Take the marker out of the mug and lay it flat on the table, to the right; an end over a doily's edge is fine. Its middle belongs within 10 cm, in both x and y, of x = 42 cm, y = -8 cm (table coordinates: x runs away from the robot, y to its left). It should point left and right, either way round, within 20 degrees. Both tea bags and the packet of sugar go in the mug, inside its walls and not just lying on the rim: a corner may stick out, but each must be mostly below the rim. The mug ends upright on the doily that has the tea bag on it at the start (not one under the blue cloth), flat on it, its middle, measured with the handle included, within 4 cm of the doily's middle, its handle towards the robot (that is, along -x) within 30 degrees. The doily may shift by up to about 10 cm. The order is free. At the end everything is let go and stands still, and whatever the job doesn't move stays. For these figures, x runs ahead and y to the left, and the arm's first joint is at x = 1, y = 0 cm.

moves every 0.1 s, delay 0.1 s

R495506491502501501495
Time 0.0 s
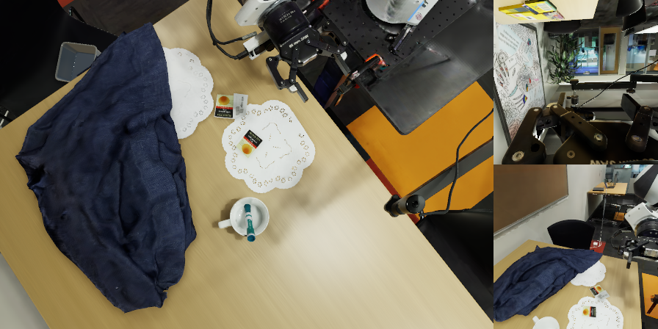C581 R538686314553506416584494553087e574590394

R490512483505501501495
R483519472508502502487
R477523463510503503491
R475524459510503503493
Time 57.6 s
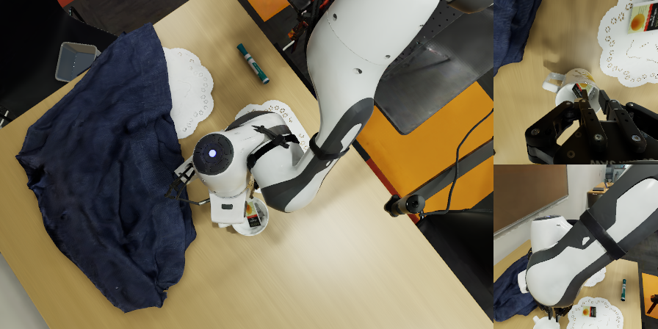C581 R498753271514598486574498567024e560619344

R508516550504495499506
R506516549503495500506
R505515548503495500505
R505515547502495501500
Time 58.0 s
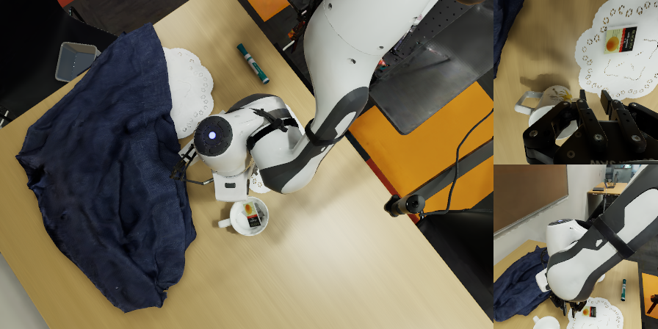C581 R501758286518598493571492570030e560617346

R505516546502495501500
R505517546503495501500
R505518545503494501500
R504519542503494501500
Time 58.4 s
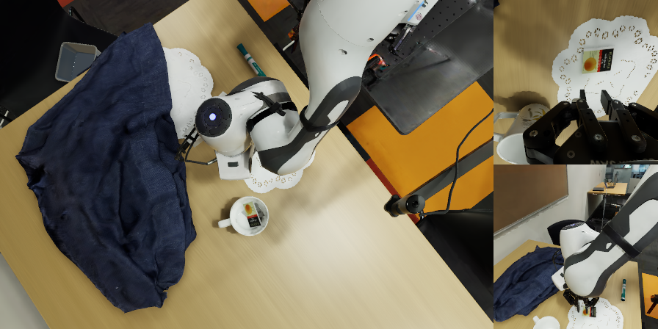C581 R503764300521598498568487572030e558616348

R503518538502495501500
R501514528501496502500
R499516518501496502500
R497518510502496502500
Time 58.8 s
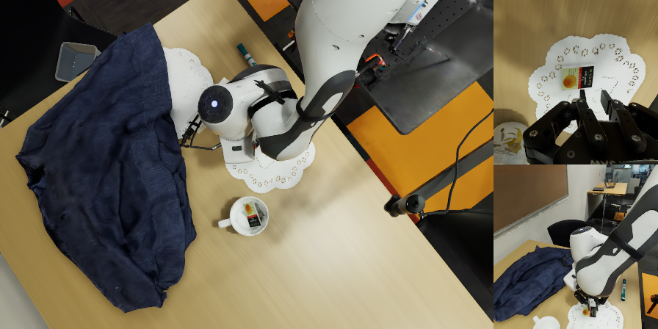C581 R505768311523597503565483574030e557616349

R496520505502496502500
R495521503502496502500
R494521500501497502500
R492520497500497503500
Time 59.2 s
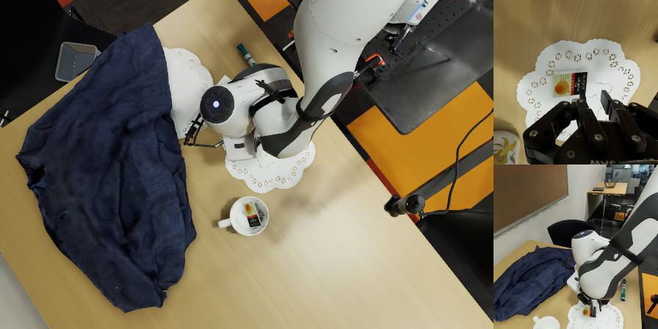C581 R506771314524597506563480575030e557617348

R491517494499498503500
R491517493498498503500
R491516492498498503500
R492516492498499503500
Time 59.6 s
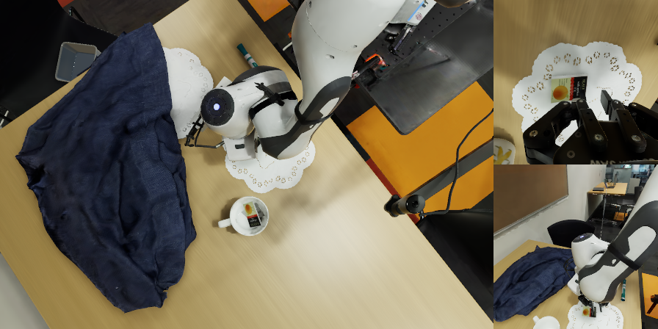C581 R506774315524597508562479575030e556619347

R492516492498499503500
R492514492498499503500
R492512492497499503500
R492511492497499502500
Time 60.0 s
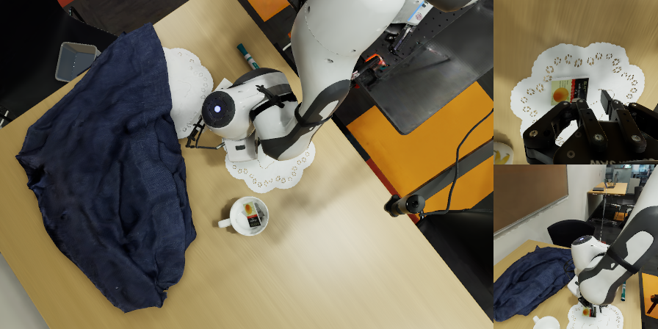C581 R506776315523597508562479576030e555620346

R492510492497499502500
R492509492497500502500
R494509494
R496507496
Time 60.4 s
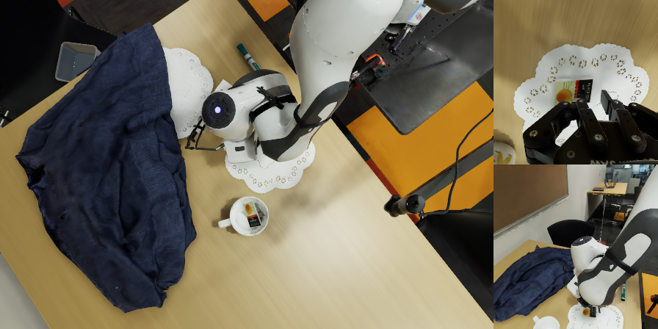C581 R505777314522597507561480576030e555621346

R498504497
R499501498
hold
hold
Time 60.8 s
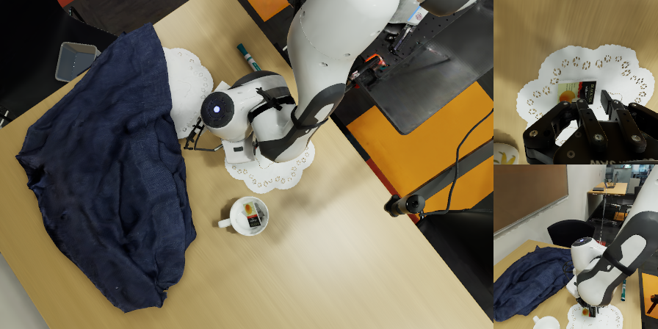C581 R504778313521597506562482576030e554622345

hold
hold
R501501500501500500469
R501501500501500500469
R501501501501500500472
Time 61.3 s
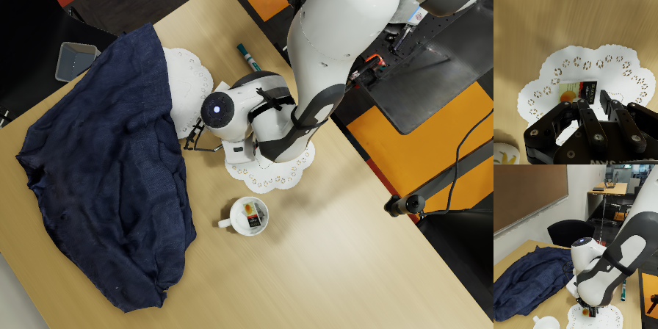C581 R504778313521598506562482576023e554622345

R502501502501500500481
R502500502501500500491
R502500502501500500491
R501500502501500500491
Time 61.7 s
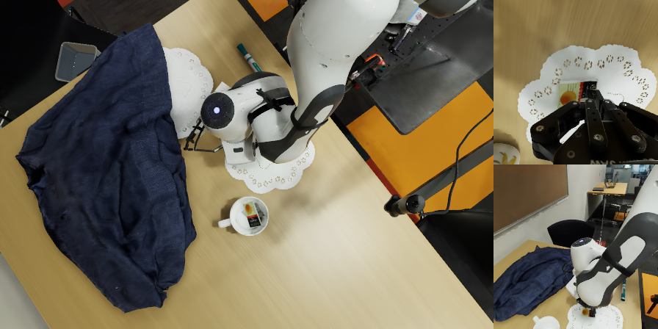C581 R504778313521598506562482577009e554622345

R501499502
R501499502
R501499502
R501499502
R500487499500501500491
R498476496500502499491
R496455488499504498491
R495435480499505497491
R495422468498505496491
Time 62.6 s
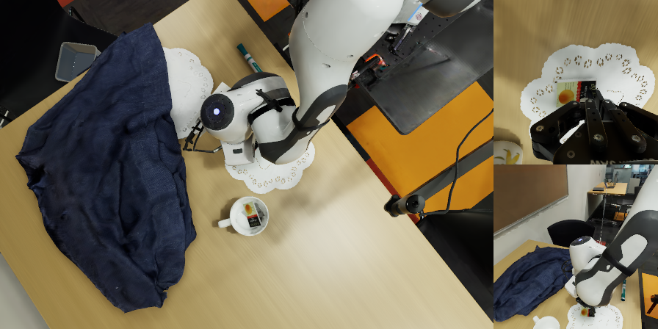C581 R503775311521598506563482575008e555621345

R497416461498505495491
R499418457498505495491
R500422456498505495491
R498431452499505496491
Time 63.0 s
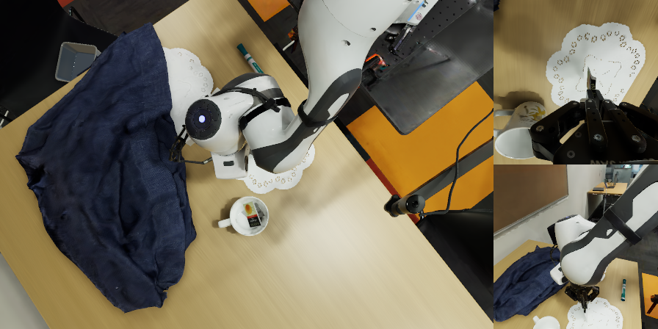C581 R502755299525597502566481573008e560614350

R497438449499505496491
R494456449500504497491
R493471451501502498491
R491483452
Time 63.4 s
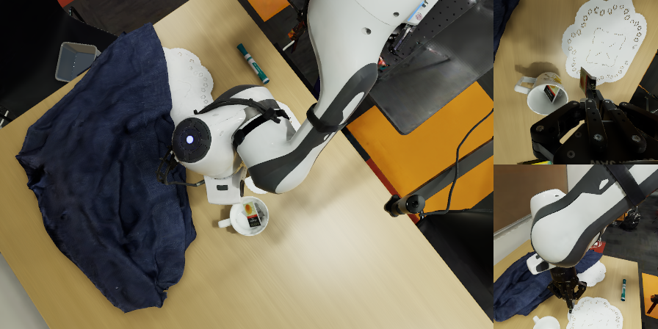C581 R503738284528596499569481570008e562612350

R491493464
R490498467501501498491
R490498470
R490496470
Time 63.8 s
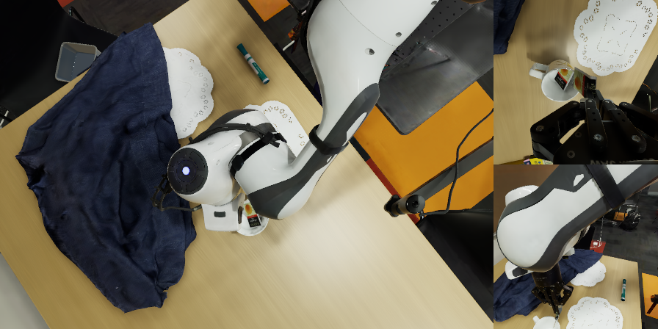C581 R502737273528596500569480569008e561617346

R491494472
R492493475
R493493480
R494492483
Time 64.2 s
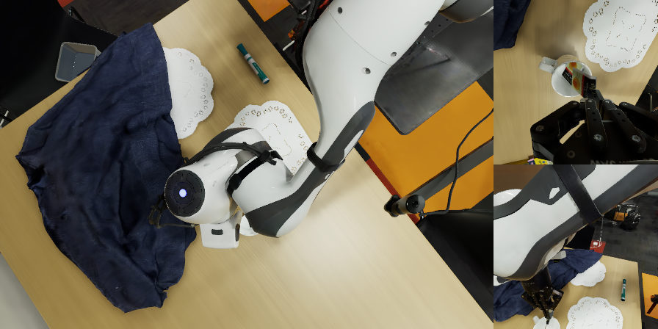C581 R501738266528596500569480569008e559622342

R494492485
R495492486499501497491
R495492486499502497491
R495492486499502497491
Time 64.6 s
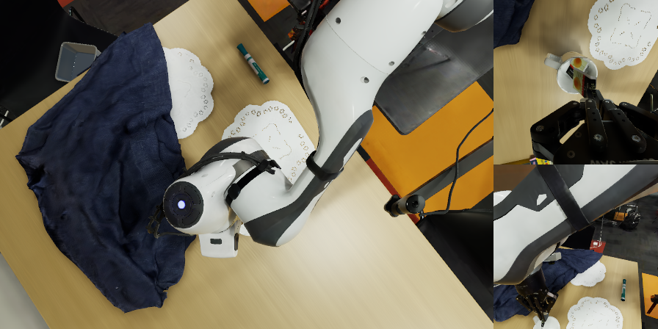C581 R500738262528596501569480569008e558625340

R495491489499502497491
R495491492498501497491
R495491495498501497491
R496491496498501497491
